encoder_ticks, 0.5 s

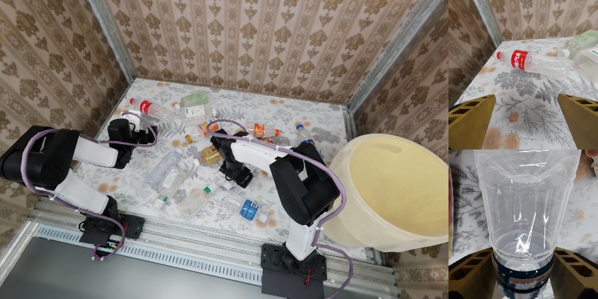R joints 43 107 69 -52 6 74, 244 -83 28, 8 -8 -99, -48 -88 3, 61. L joints -1 90 21 45 -8 3, 377 348 73, 88 19 -43, 17 -98 -10, 94. Camera -92 -100 751, 53 10 -84, 19 -98 0
2542,3267,2835,1462,2118,2888,61,2042,3071,2283,2555,1952,2078,94

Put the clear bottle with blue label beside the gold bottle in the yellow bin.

2520,3140,2908,1297,2151,2867,20,2042,3071,2283,2555,1952,2078,94
